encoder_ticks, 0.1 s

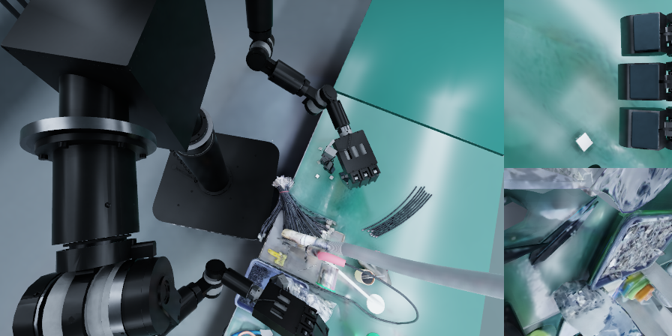R joints 88 -51 -136 -67 93 -82 -85, 418 -528 70, 5 -63 -78, -50 65 -56, 110, tips -112 -43 143, -155 -167 132, -131 -189 131, -105 -208 124. L joints -99 -95 -107 59 -81 -50 -58, 522 -3 67, 0 12 -99, 92 -38 -5, 24, tips -112 69 128, -96 97 125, -74 117 126, -51 134 117. Torso joints 42. Base. Camera 254 -320 920, -6 31 -95, 98 19 0
3050,1470,497,1280,3103,1115,1076,110,-112,-43,143,-155,-167,132,-131,-189,131,-105,-208,124,918,964,831,2724,1130,1474,1387,24,-112,69,128,-96,97,125,-74,117,126,-51,134,117,42,0,0,2048

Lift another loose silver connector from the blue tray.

3054,1464,496,1284,3101,1113,1073,110,-112,-44,143,-155,-167,132,-131,-189,131,-104,-208,124,918,964,831,2724,1130,1474,1387,23,-113,70,128,-97,97,125,-74,117,125,-50,134,117,42,0,0,2048
